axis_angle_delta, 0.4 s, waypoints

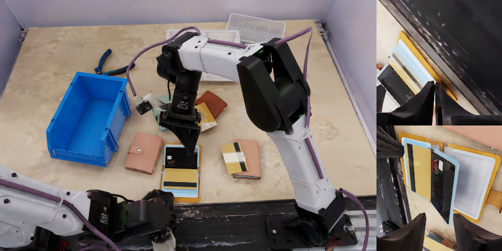R 218 -28 61, -58 24 -78, 80 -1 -59, 34. L 92 24 16, 32 -57 -76, -37 66 -66, 0. Camera -119 -15 702, 53 -2 -85, -4 -100 0

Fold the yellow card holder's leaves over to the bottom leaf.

right position: -1.3 0.1 0.9; rotation: -0.34 0.93 -0.16 6.0
left position: -0.1 0.4 -0.3; rotation: 0.90 0.43 0.01 1.3
